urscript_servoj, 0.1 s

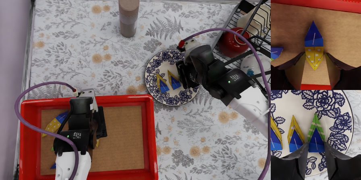R joints 34 135 113 -41 3 6, 444 -8 31, 40 20 -89, 47 -88 1, 34. L joints 4 86 48 -41 -1 -6, 245 322 28, 19 3 -98, 19 -98 0, 41. Camera 294 213 723, 13 -5 -99, 2 -100 5
servoj([0.5912, 2.3579, 1.9706, -0.7221, 0.0495, 0.1044]) # right
rq_move(161) # right
servoj([0.0655, 1.5020, 0.8390, -0.7111, -0.0158, -0.1044]) # left
rq_move(140) # left

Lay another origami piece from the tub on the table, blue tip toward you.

servoj([0.5866, 2.3521, 1.9567, -0.6717, 0.0379, 0.0834]) # right
rq_move(117) # right
servoj([0.0670, 1.5280, 0.8186, -0.6900, -0.0260, -0.1009]) # left
rq_move(176) # left
